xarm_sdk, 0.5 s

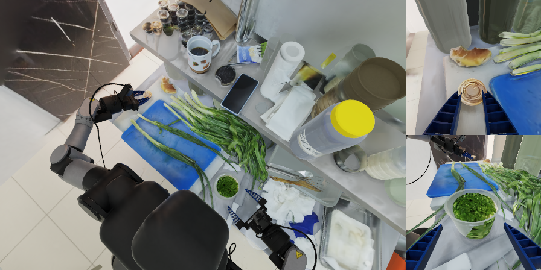R 240 -133 81, 16 94 -29, 99 -17 0, 102. L 362 550 60, 86 -27 -42, -30 -95 0, 30. Camera 139 -13 1014, 24 19 -95, 63 -78 0
right.set_servo_cartesian([240.0, -133.0, 80.6, 179.9, -73.0, 80.2])
right.set_gripper_position(846)
left.set_servo_cartesian([361.7, 550.4, 59.8, 179.7, -65.0, -17.1])
left.set_gripper_position(250)

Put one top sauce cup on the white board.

right.set_servo_cartesian([240.0, -133.0, 80.6, 179.9, -73.0, 80.3])
right.set_gripper_position(850)
left.set_servo_cartesian([361.2, 549.9, 50.0, 179.6, -65.0, -17.0])
left.set_gripper_position(197)
